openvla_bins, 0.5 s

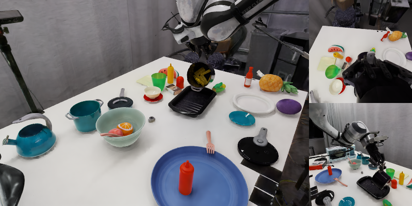R 221 -210 853, 37 38 85, 83 28 -49, 27. Camera 487, -3 -84 -53

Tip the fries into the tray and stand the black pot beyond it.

116 143 115 164 141 107 0
